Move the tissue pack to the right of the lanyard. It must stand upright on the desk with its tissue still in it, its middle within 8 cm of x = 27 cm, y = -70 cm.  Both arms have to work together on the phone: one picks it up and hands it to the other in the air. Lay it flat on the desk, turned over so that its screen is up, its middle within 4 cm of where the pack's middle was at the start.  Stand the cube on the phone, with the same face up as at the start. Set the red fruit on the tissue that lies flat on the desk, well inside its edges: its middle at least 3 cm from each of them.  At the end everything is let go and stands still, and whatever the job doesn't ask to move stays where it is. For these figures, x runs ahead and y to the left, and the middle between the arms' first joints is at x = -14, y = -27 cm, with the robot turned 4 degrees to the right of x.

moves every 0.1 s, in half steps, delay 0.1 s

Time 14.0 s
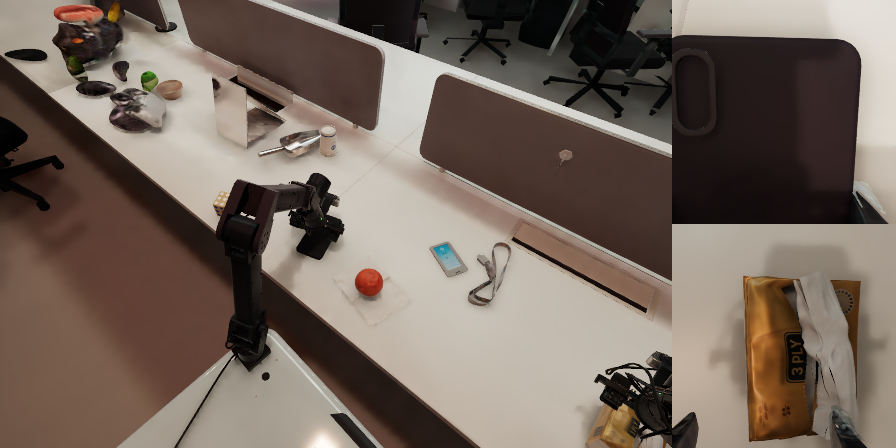C551 R641679288533593517571487431065 L485712412517595525590495457084

L493508498
L493508498
L494508500
L494508500
L494508500
R487488512514504500514 L496484498500498500490
R477474525530510499514 L499460496500496497490
R465460542549516503516 L509424489503492483490
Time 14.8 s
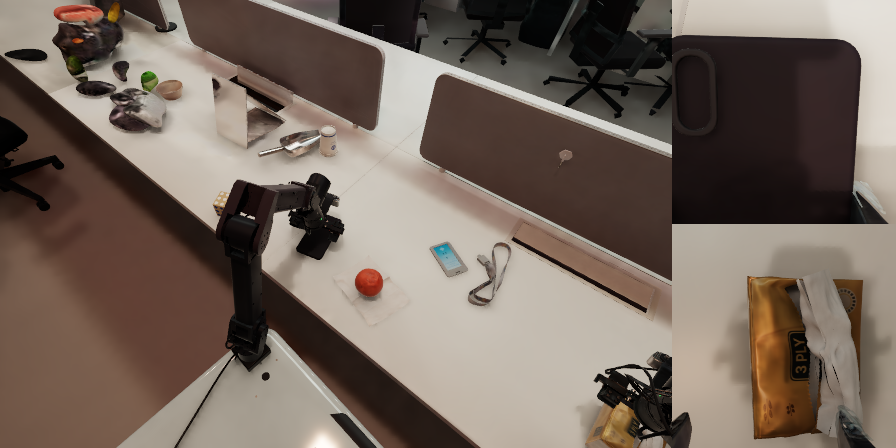C551 R640678289534592521570490429074 L484711412517595525590495457084

R459454550559518507510 L523394492509488469490
R451454561565518513505 L538378488512484452490
R449454565568516516500 L547374480510482441490
R443466571570512521500 L554372473506484431490
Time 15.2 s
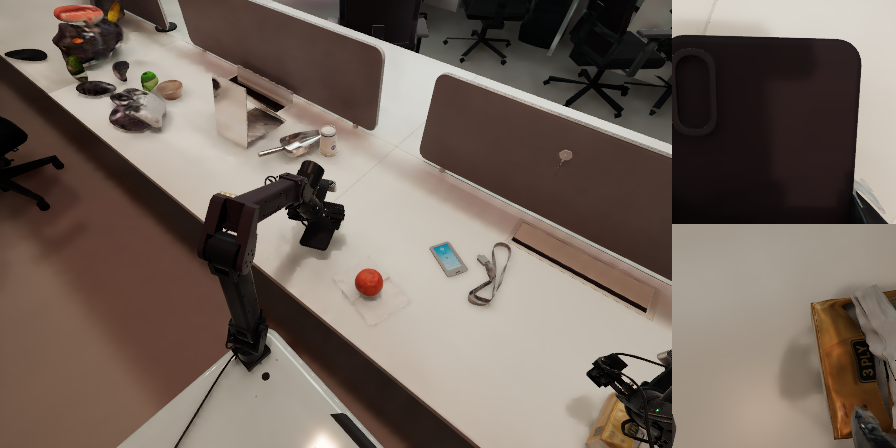C551 R632668296534580549561521424086 L488693409534588532591478464084

R440474574570508524500 L559374472502486426490
R437482576569504531500 L573388466495492425490
R435484579569498534500 L582402461492498425490
R430484580566492537500 L599430447486508425490
